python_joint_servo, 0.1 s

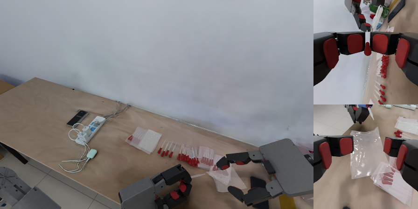R joints 117 -45 67 65 -74 90 -99, 392 -282 151, -1 83 -56, 100 3 2, 51. L joints 37 75 50 -93 77 64 -66, 400 -137 175, 47 -88 -9, -29 -6 -95, 1. Torso joints 592. Base. Camera 133 0 804, 75 0 -66, 0 -100 -1
right.servo_j([2.051, -0.778, 1.168, 1.133, -1.296, 1.572, -1.727])
right.gripper.move(0.051)
left.servo_j([0.640, 1.306, 0.874, -1.621, 1.342, 1.111, -1.155])
left.gripper.move(0.001)
torso.move(0.592)
base.move(0.000, 0.000, 0.000)

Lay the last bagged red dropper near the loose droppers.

right.gripper.move(0.041)
left.servo_j([0.676, 1.341, 0.826, -1.559, 1.320, 1.109, -1.232])
left.gripper.move(0.000)
